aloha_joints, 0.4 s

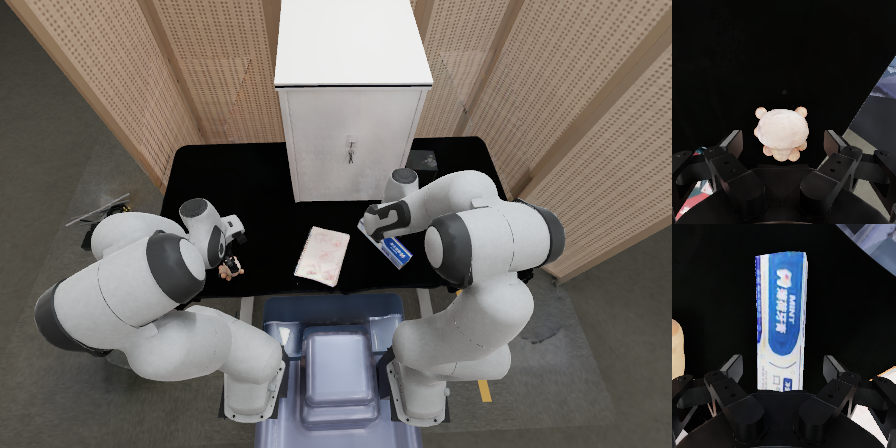R joints -7 6 17 -148 -5 154 108, 438 -172 76, 0 0 -100, -65 76 0, 85. L joints -22 -13 49 -167 20 157 17, 318 368 79, 1 -2 -100, -82 -57 0, 85. Camera -146 19 1122, 51 -1 -86, 2 -100 2
[-0.383, -0.220, 0.852, -2.911, 0.356, 2.744, 0.303, 1.00, -0.126, 0.111, 0.289, -2.581, -0.087, 2.682, 1.890, 1.00]

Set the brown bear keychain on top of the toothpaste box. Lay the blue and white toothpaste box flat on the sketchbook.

[-0.588, 0.076, 0.867, -2.903, -0.324, 2.950, 0.775, 1.00, -0.112, 0.269, 0.246, -2.558, -0.197, 2.809, 1.972, 1.00]
